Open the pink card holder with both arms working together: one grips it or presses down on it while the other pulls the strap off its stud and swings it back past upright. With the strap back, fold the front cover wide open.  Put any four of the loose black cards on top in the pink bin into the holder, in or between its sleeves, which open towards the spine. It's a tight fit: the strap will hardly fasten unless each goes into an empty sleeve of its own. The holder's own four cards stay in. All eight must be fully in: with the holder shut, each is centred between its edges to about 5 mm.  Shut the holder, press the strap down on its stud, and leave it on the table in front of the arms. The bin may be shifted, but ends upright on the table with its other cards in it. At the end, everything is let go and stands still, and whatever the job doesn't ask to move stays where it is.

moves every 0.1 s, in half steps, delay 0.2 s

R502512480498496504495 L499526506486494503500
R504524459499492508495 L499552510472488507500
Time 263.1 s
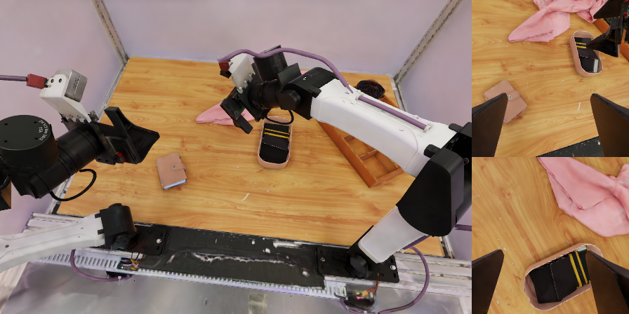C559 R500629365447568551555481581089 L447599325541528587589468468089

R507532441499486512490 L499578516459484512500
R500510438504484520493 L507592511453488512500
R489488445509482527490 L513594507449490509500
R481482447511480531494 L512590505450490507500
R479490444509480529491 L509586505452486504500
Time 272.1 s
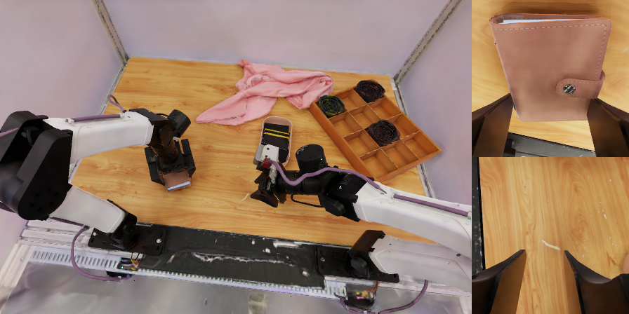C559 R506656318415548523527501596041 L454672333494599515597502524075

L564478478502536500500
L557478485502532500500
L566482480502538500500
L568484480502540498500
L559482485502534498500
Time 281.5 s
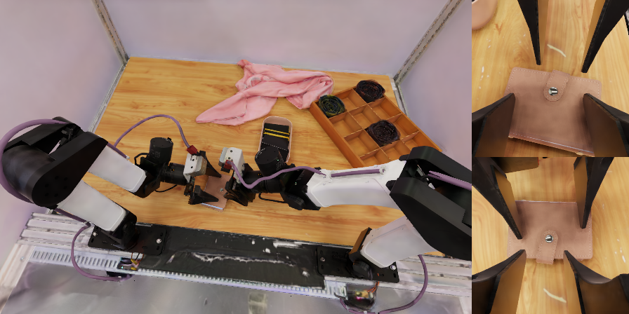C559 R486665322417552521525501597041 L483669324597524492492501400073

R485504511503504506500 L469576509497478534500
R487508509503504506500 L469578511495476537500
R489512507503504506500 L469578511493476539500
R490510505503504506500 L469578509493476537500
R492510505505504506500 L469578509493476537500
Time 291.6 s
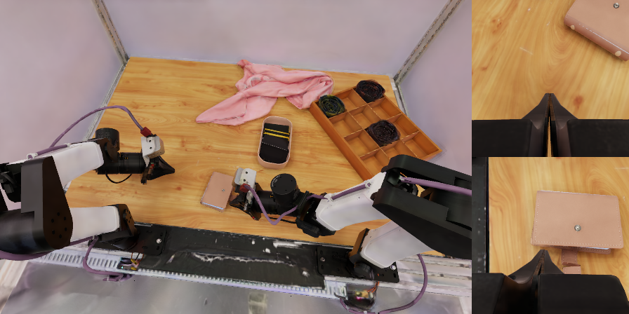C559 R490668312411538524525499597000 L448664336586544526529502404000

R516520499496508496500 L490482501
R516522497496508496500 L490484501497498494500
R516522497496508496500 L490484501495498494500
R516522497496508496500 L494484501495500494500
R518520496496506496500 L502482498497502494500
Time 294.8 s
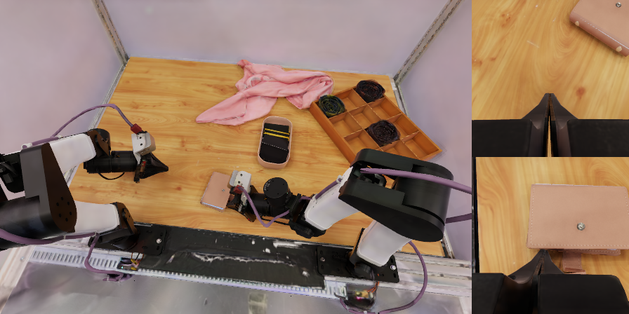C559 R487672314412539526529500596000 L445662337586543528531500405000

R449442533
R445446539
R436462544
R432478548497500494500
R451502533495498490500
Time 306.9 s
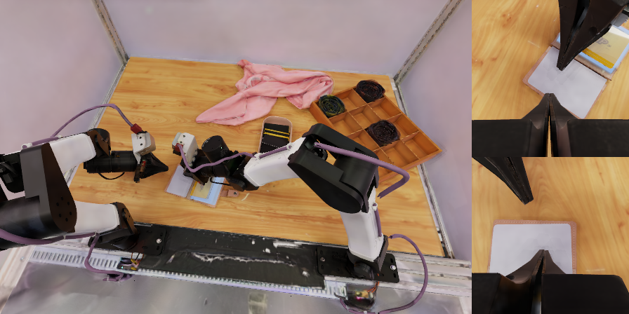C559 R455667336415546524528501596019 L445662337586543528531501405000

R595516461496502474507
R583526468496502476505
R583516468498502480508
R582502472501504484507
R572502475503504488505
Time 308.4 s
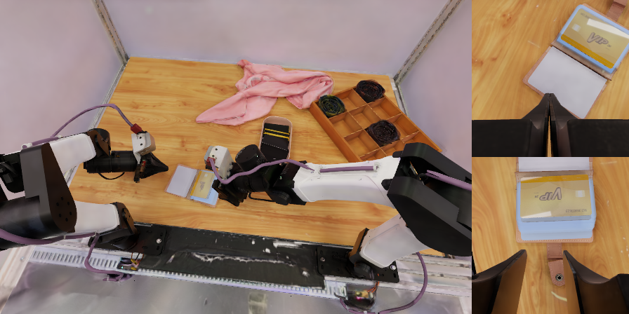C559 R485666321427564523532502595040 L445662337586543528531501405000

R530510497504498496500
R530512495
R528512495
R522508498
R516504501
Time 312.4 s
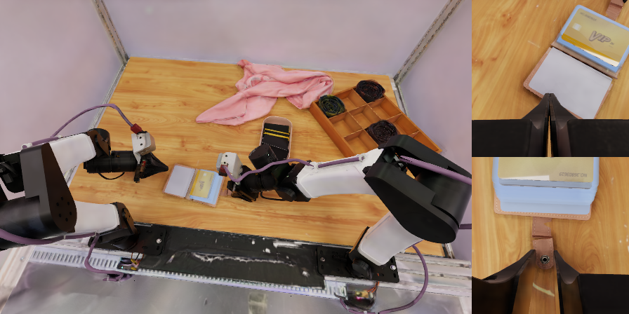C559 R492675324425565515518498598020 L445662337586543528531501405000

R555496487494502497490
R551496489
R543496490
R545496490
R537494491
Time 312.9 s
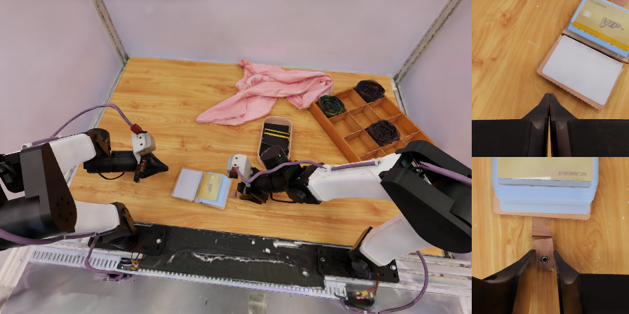C559 R499675322425565513518500598020 L445662337586543528531501405000

R533494493
R530494493
R532494493
R533494493
R532494493
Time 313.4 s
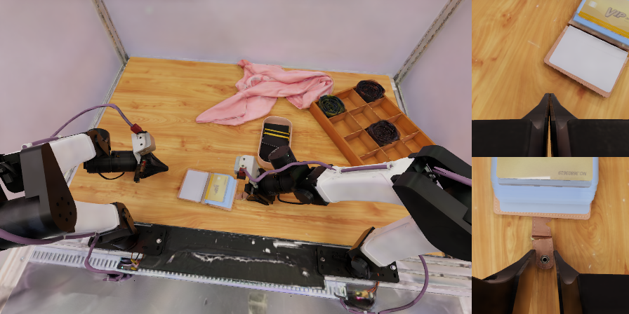C559 R504675321426565513518500598020 L445662337586543528531501405000

R530494493
R522494494
R516494495
R514494495
R512494497
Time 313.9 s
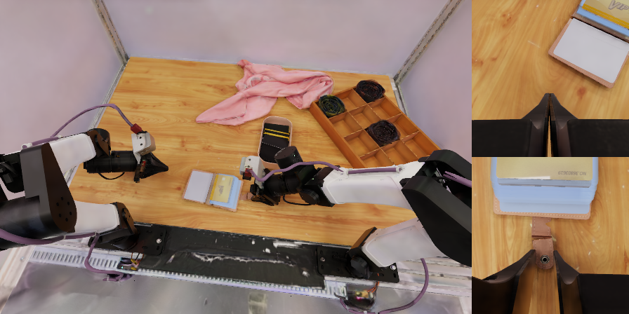C559 R507675321426566513518500598020 L445662337586543528531501405000

R512494497
R512494497
R510494497
R506494497
R500494500
R496494502
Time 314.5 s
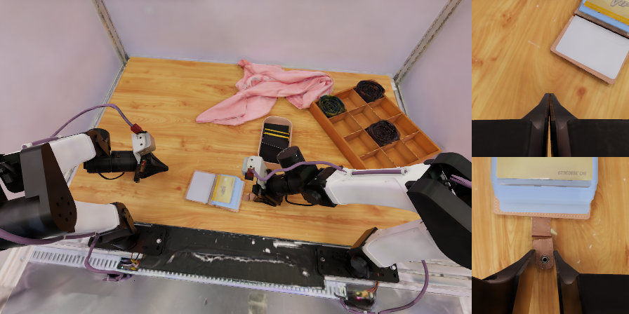C559 R509675320427567513518501598020 L445662337586543528531501405000

R496496504
R494496505
R494496505
R494496505
R494496503
R494496503
R494496505
R494496505
R496496504
R496496504
R496496502
R496498502
hold
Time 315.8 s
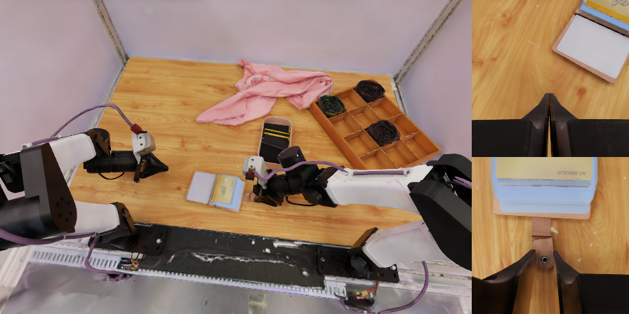C559 R509675320426566513518501598020 L445662337586543528531501405000

hold
hold
hold
hold
R500500500500500500514
R500500502500500500505
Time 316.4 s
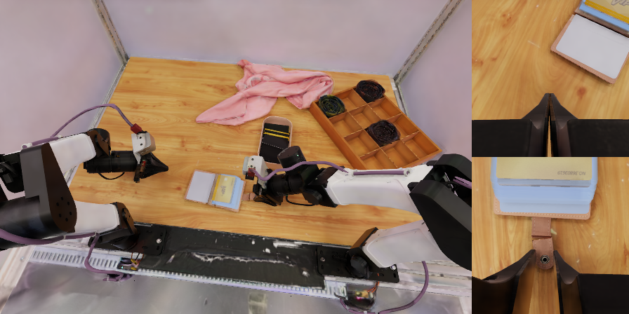C559 R508674320426566513518501598020 L445662337586543528531501405000

hold
R504502498500500498495
R504504498
R504504498
R506504499
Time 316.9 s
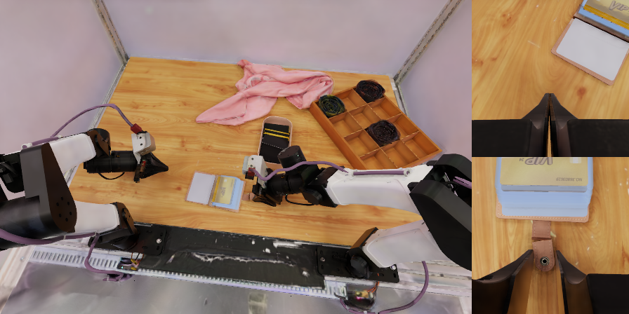C559 R508674320425565513518500598024 L445662337586543528531501405000

R506504497500500498512
R504504498500500498512
R504504498500500498509
R504504498
R504504498
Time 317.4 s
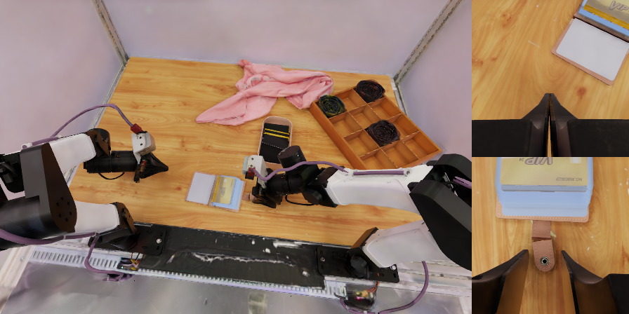C559 R508674320425565513518500598036 L445662337586543528531501405000

R504504498
R504504498
R502474500
R500444500
R498440502
R489448511494514497507 L506502495
R487480507483528489507 L511504493500502498500
R486504503472538482507 L519506490500504498500
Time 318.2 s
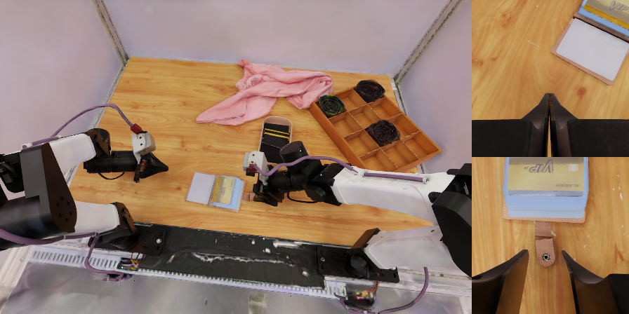C559 R507666321424564515518499598037 L445662337586543528531500405000

R482508504470546483500 L523508486
R483506510468552483505 L525508486502506496500
R483504514470556483500 L523508488502504496500
R483502514470556483505 L523508490502504496500
R483502514470556483500 L525506488501504494500
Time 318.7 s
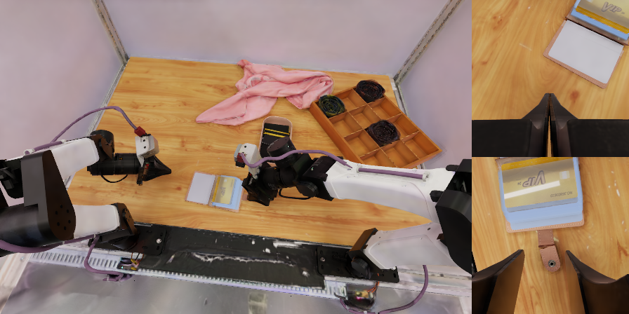C559 R504666321434573519538510592047 L448663335587543526529499404000

R485504511470558483500 L525502490503504494500
R485504511470558483500 L525502490503504494500
R485504509470558483505 L527502490503504494500
R485504507470556483505 L527502490503504492500
R487504507470556483506 L527502491503504492500
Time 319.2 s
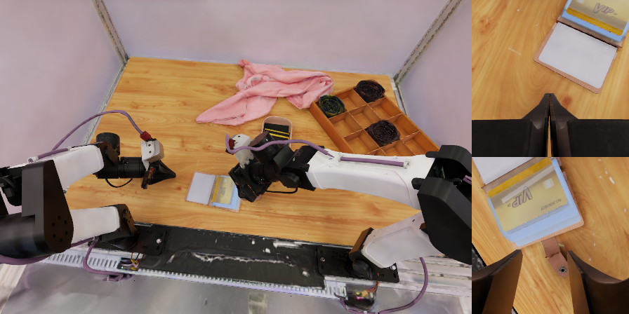C559 R500666323448582523563519575050 L451665332587542524526499404000

R486504505470556483500 L525500492503504492500
R488506503470556483500 L527500491503504492500
R488506503470556481500 L527498491505504491500
R488506501472556480505 L527500491503504492500
R488506501472556478505 L527500491503504492500
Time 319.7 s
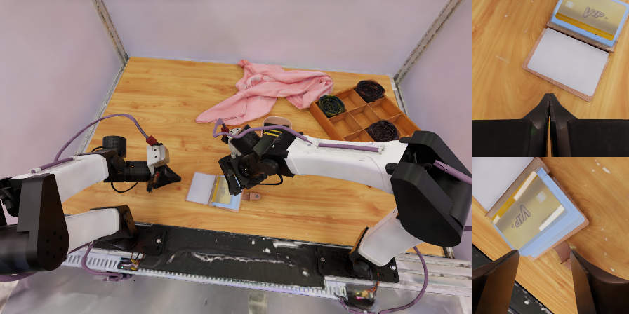C559 R496666325461589522583524551056 L455667330589541522524499403000

R490506499472556478506 L520498496503504492500
R492506499472554478500 L514496501503502494500
R494506499472554478505 L508494503503500494500
R494506497472554476500 L506494501503502494500
R499506494478542482500 L506496499504502496500
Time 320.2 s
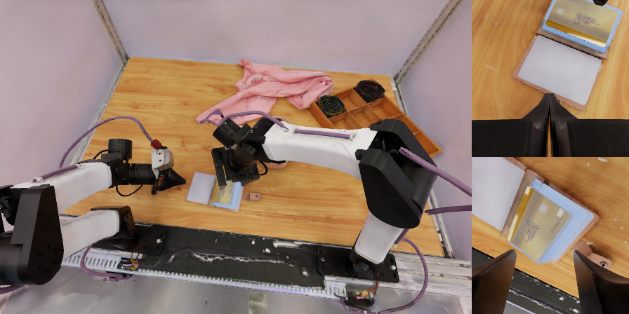C559 R491666326474595516595522523063 L458667329590539521523499403000

R501506494480540482500 L508496497504502496500
R503506494480540480500 L508496497502502496500
R500504498482536482500 L506496497
R496506498480538482505 L504494500
R501508494478540480505 L502496500
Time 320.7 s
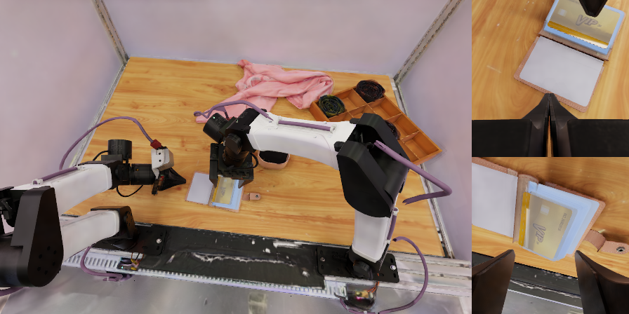C559 R488666327483598509599517500065 L458667329590538521523500403000

R501506494478536482500
R505506493485528485500
R511506491489518487500
R511504491493512491500
R509504493493510493500
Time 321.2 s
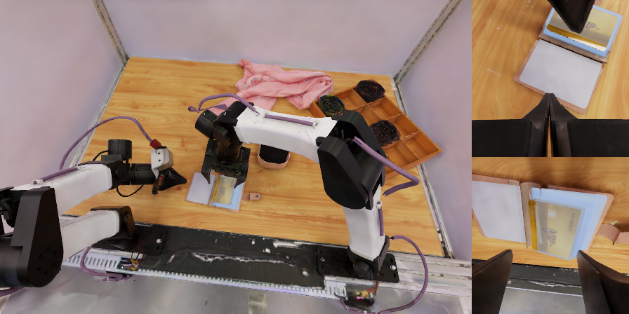C559 R486666327489599503598511484070 L458666329590537521523500403000

R508504495495508492500
R508504495495508492500
R506504497497506494500
R506504497498504496500
R504502498
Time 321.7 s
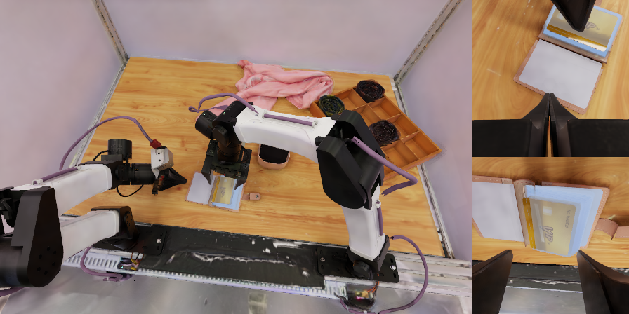C559 R487666326491600501598509481070 L458666329590537521523500403000

hold
hold
hold
hold
R504514502500498502500 L502510502
R510528499500494504500 L506522503
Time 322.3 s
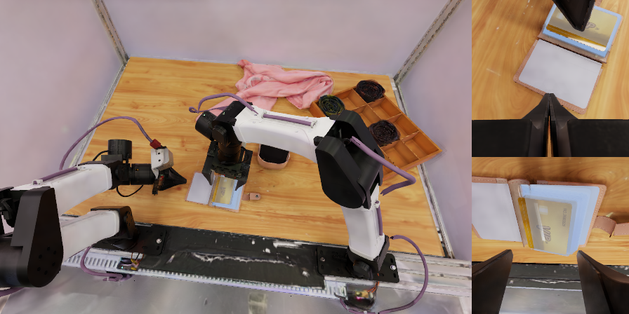C559 R487666326492600501598508480070 L458667329590537521523499403000

R510538497500494504500 L509532505
R510544497 L509540505
R500528504502494504500 L505532506
R495516507505494506500 L501526510506496501500
R498514504502494504500 L499522512508496501500
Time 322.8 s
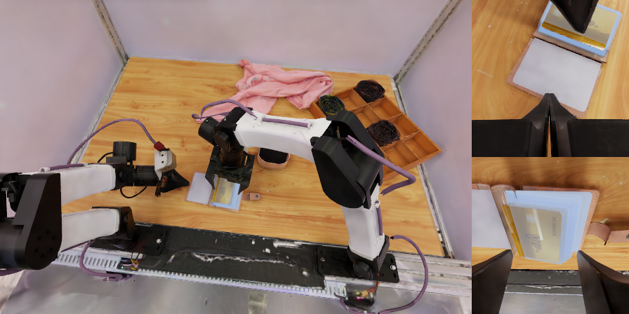C559 R489671325493600500598506480070 L460671328591537518521496402000

R500514502502494502500 L499528506506496503500
R504514500 L498524504
R504514500 L498520504504498504500
R504514498 L495522507504496504500
R504514498 L494526503502496504500
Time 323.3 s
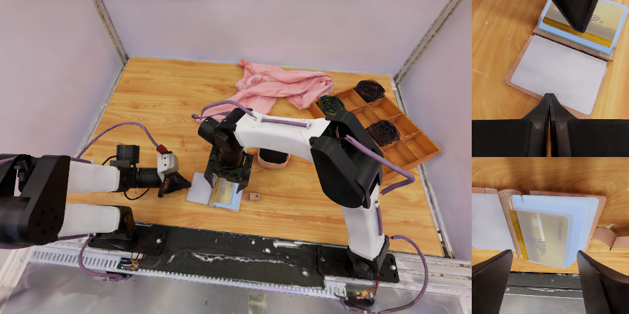C559 R488671326492600501598508480070 L461673329591536519521498402000

R504514498 L494522501502496504500
R504512498 L494522497503496506500
R502508500 L491522495501496508500
L491522495499496508500
L491522495499494508500
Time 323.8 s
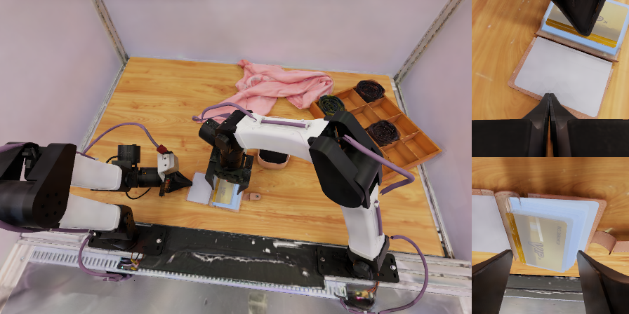C559 R489673325492600501598508482070 L461674330592534519520500402000

L491522493497494508500
L489522493497494508500
L489522495497494508500
L489522495497494508500
R496498500 L491522493497496508500
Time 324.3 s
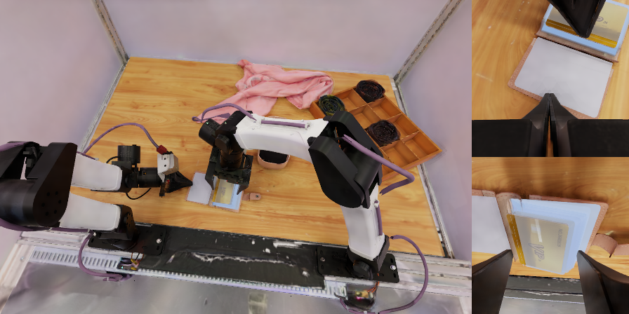C559 R489673325492600501598508483070 L462674330593533519520500402000

R490498501 L491522493497494508500
R482498504 L489522493497494508500
R476494504 L489522493497494510500
R474486506 L489522493495494511500
R471480509503502506500 L489522493495494511500
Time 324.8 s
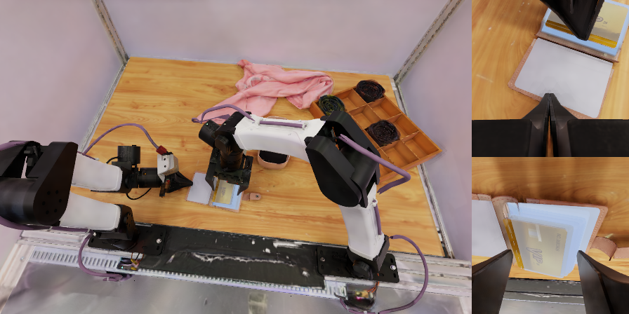C559 R489675325494600499598506483070 L462674330593532519519501402000

R465476511505502508500 L489522493495494511500
R463478511505502508500 L489522493495494511500
R465478513505502508500 L489522493495494511500
R465478513507502509500 L489522493495494511500
R465478513507502511500 L489522493495494511500
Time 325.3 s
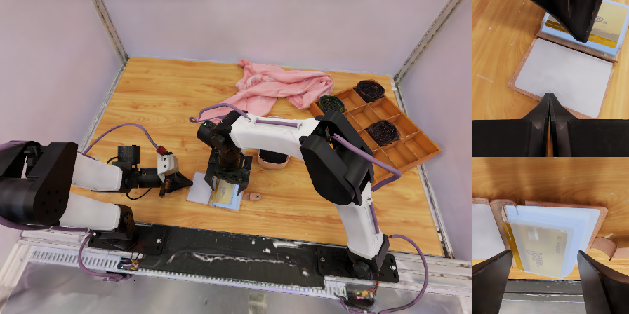C559 R489675325496600498598503482070 L462674330593532519519501402000

R465478513507502511500 L489522493495494511500
R465478513507502511500 L489522493495494511500
R465480511507502511500 L489522493495494511500
R467486511507502511500 L489522493495494511500
R469492511507504511500 L489522495495494511500
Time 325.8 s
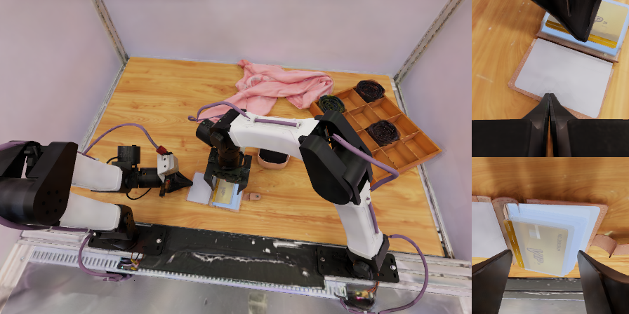C559 R488674325497600497598503483071 L462674330593532519519501402000

R473494510507504509500 L489522495495494511500
R477496508505502510500 L489520495495494509500
R487498507503502506500 L489520493495494509500
R506502501 L489520493495494509500
R506502501 L491520493493496509500
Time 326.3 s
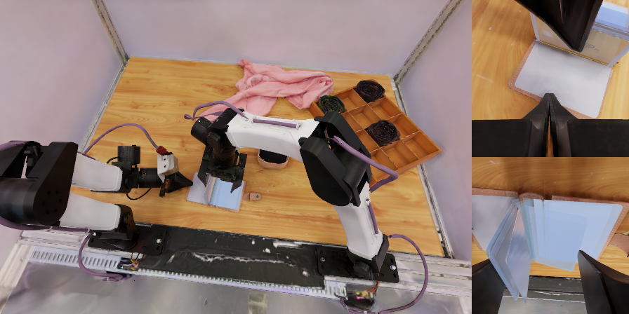C559 R484673327492600501598508482071 L462674330593532519519501402000

R506502501 L491520493493496509500
R506502501 L491520493493496509500
R506502501 L491518493493496509500
R504502500 L491518493493496509500
R504502498 L491518493493496509500
R504502498 L491518495495496509500
R504502498 L491518495495496509500
R502502498 L491518495495496509500
R504502498 L491518493495496509500
R502502498 L491520493493496509500
R502502498 L491520493493496509500
R502502498 L491520493493496509500
R506502497 L491520493493496509500
R508502497 L491520493493496509500
R510502495500498498507 L491520493493496509500
R510498495500498498507 L491520493493496509500
R512496495500498498510 L491520493493496509500
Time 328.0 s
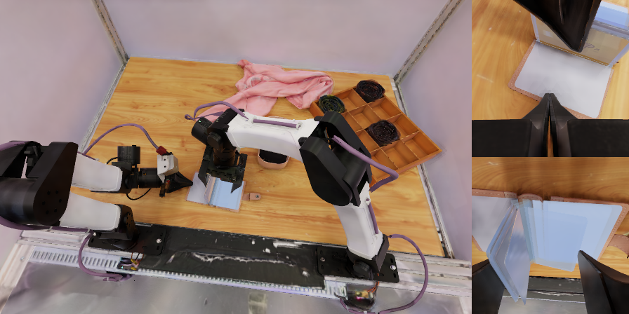C559 R484673327491600501598509481072 L462674330593532519519502402000

R518494494500498496505 L491520493493496509500
R520484494 L491520493493496509500
R522474494 L491520493493496509500
R524454494 L491520493493496509500
R525436492499498494500 L491520493493496509500
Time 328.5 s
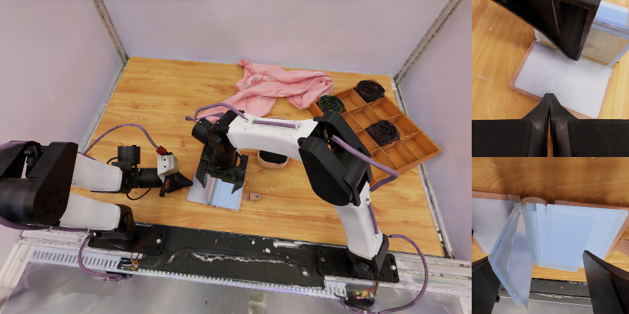C559 R483674327489599501598511482082 L462674330593532519519502402000

R525428492499498494500 L491520493493496509500
R527424491499498492500 L491520493493496509500
R533430489497498490500 L491518493493496509500
R539438484495498486500 L491520493493496509500
R543452482495498484500 L491520493493496509500
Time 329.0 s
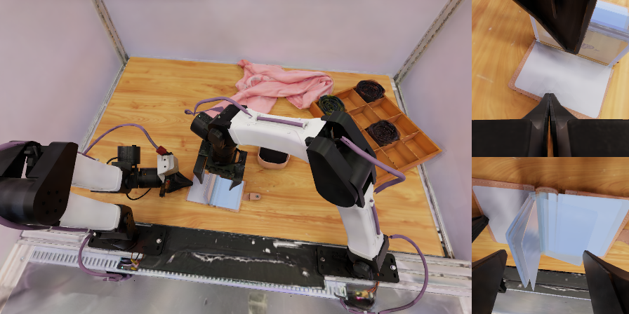C559 R481667328485599503597515482082 L462674330593532519519502402000

R545462482495498484500 L491518493495496509500
R543468482495498484500 L491518493493496509500
R543472482495498484500 L491520493493496509500
R541472484495498484500 L491518493493496509500
R541472484495498486500 L491518495495496509500
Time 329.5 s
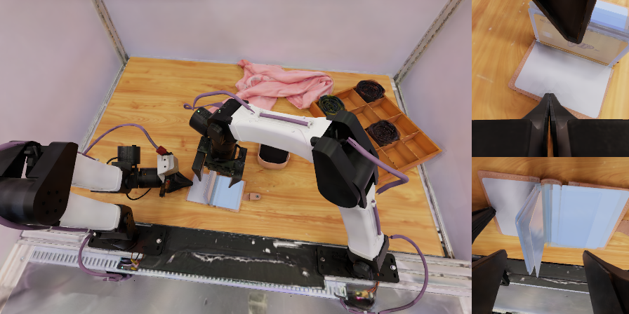C559 R481665328486599503597515482082 L462674330593532519519502402000

R537474487497498486500 L491518495495496509500
R535480485497498488500 L491518495495496509500
R529492485495498488500 L491518493493496509500
R525506488495498488500 L491520493493496509500
R519512492497498490500 L491520493493496509500
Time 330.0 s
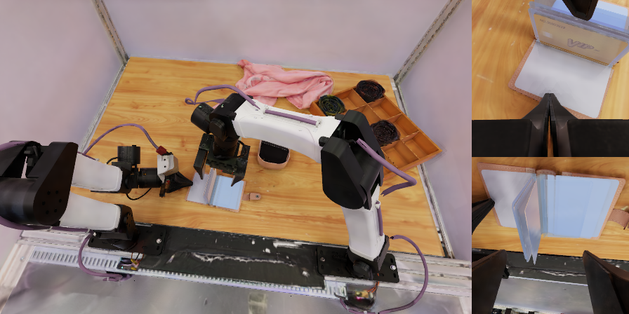C559 R484660327487599502597514481082 L462674330593532519519502402000

R512512497499498492500 L491518495495496509500
R506510499 L491518493495496509500
R502510500 L491518493493496509500
R500508500 L491520493493496509500
R498508498 L491520493493496509500
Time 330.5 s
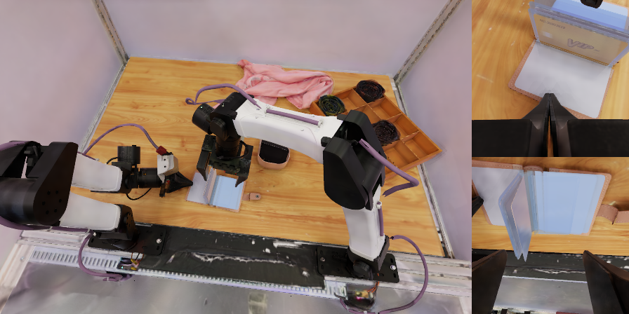C559 R486660326491600501598510482082 L462674330593532519519502402000

R498508498 L491518495495496509500
R498508498 L491518493493496509500
R498508498 L491520493493496509500
R500508498 L491520493493496509500
R500508498 L491518495495496509500
R502508498 L491518493493496509500
R502506498 L491518493493496509500
L491520493493496509500
L491518495495496509500
L491518495495496509500
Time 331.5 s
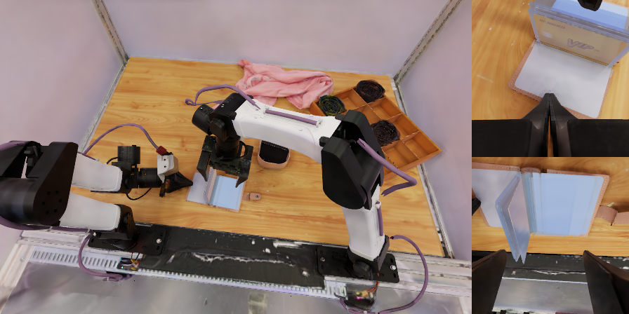C559 R486661326491600501598509482082 L462674330593532519519502402000

R508502499 L491518493495496509500
R514504499 L491520493493496509500
R514510499 L491520493493496509500
R510516499 L491520493493496509500
R502514504 L491520493493496509500
R497516506503500506500 L491520493493496509500
R497516506503500506500 L491520493493496509500
R499514506503500506500 L491520493493496509500
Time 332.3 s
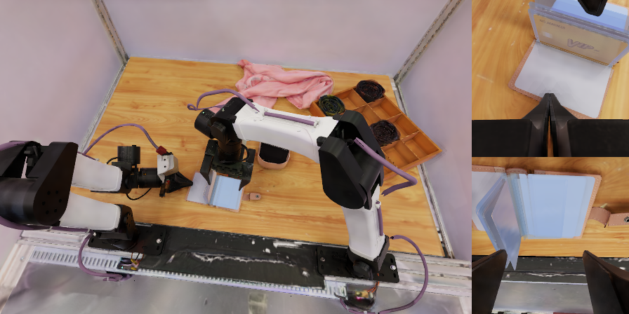C559 R488664325494600499598506482082 L462674330593532519519502402000

R511512505503500506500 L491520493493496509500
R524508502503500506500 L491520493493496509500
R534508501502500504500 L491520493493496509500
R536500501505498506500 L491520493493496509500
R530494503507498507500 L491520493493496509500
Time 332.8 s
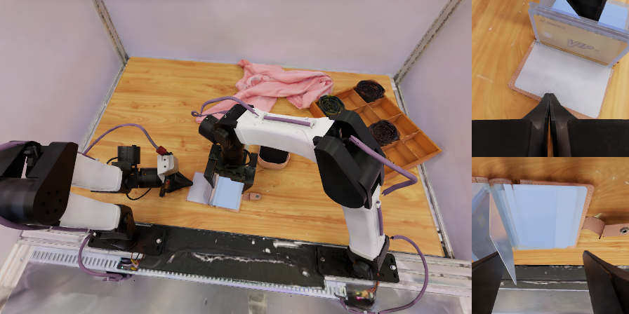C559 R493671324497600497598502481082 L462674330593532519519502402000

R526500504509498507500 L491520493493496509500
R513496507509498507500 L491520493493496509500
R503492510509498507500 L491520493493496509500
R472472519508498503500 L491520493493496509500
R450458521506498497500 L491520493493496509500
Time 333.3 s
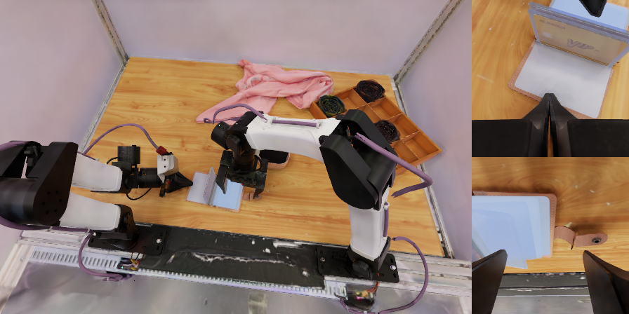C559 R499674322499600496598501481082 L462674330593532519519502402000

R430450524505498491492 L491520493493496509500
R429458516501500486492 L491520493493496509500
R453474496496502482494 L491520493493496509500
R475486488492504481495 L491520493493496509500
R485490491495504484500 L491520493493496509500
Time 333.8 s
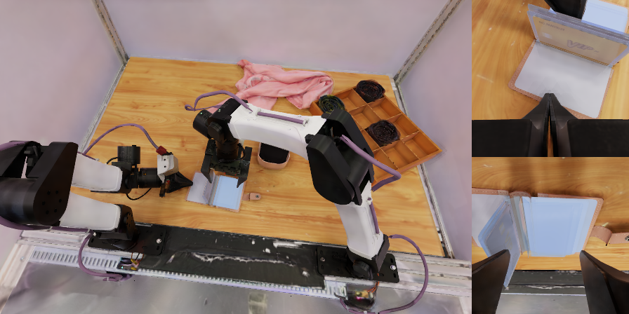C559 R485668329499600501599501484075 L462674330593532519519502402000

R486492495497506488500 L491520493493496509500
R484494495497504492500 L491520493493496509500
R487494493499504494500 L491520493493496509500
R488494495499504494500 L491520493493496509500
R488498495499504494500 L491520493493496509500
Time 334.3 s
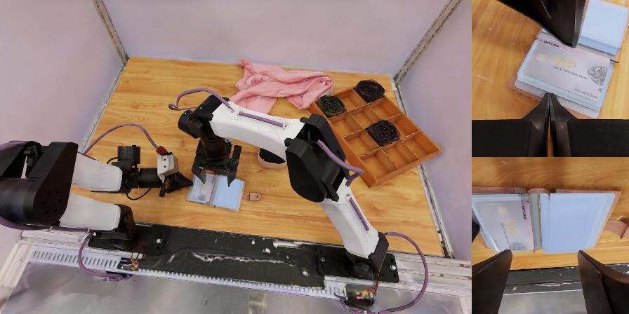C559 R482668329505600498598495483071 L462674330593532519519502402000

R484500497499504494500 L491520493493496509500
R484502497 L491520493493496509500
R489500495 L491520493493496509500
R495494492 L491520493493496509500
R499490494 L491520493493496509500
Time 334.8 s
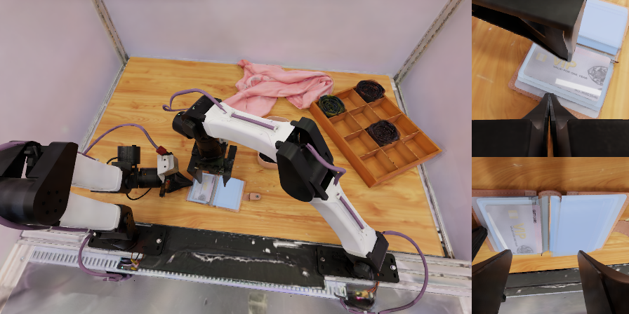C559 R479670329507600497598493483071 L462674330593532519519502402000

R498490496 L491520493493496509500
R498490496 L491520493493496509500
R496490496 L491520493493496509500
R496490496 L491520493493496509500
R496492498 L491520493493496509500
R498496498 L491520493493496509500
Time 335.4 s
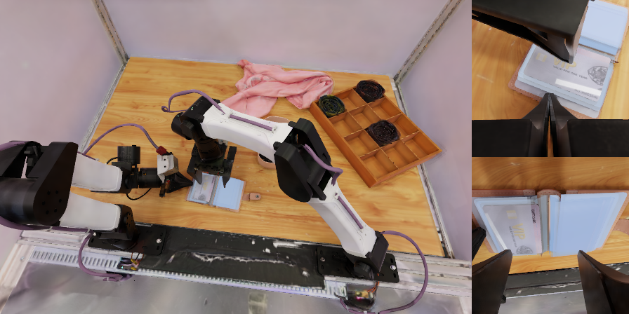C559 R479669329508600497598492482071 L462674330593532519519502402000

L491520493493496509500
L491520493493496509500
L491520493493496509500
L491520493493496509500
R513486509502484500500 L491520493493496509500
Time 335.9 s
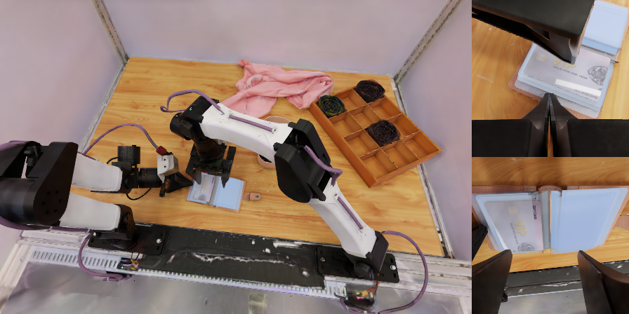C559 R479669328508600497598491481071 L462674330593532519519502402000

R525472514502468498500 L491520493493496509500
R540464524504452496500 L491520493493496509500
R553456531504444496500 L491520493493496509500
R565458534504438496494 L491520493493496509500
R576454541504438496494 L491520493493496509500
R585450547504436498493 L491520493493496509500
R589452546504436498500 L491520493493496509500
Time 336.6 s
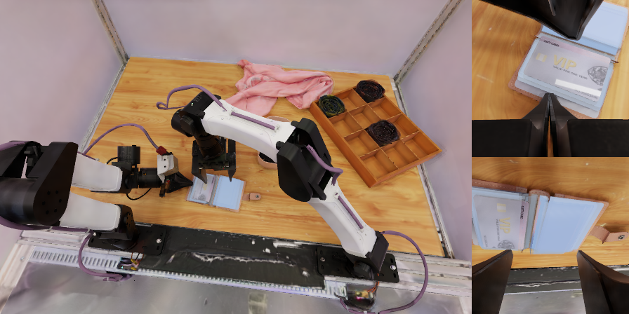C559 R485665332512599501599488509066 L462674330593532519519502402000

R591460546504434498500 L491520493493496509500
R587470548506434497500 L491520493493496509500
R583478553506432499500 L491520493493496509500
R579480557508432501500 L491520493493496509500
R576486559508432501494 L491520493493496509500
